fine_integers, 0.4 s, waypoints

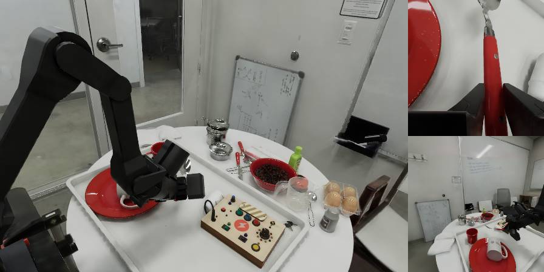R 414 47 97, 65 31 -70, 62 -74 25, 12. Camera 73 -362 582, 64 59 -49, 70 -71 6
41449,4655,9730,-26314,-11126,-12093,1152

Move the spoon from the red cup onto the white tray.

39329,3045,3755,-26550,-9539,-12122,0
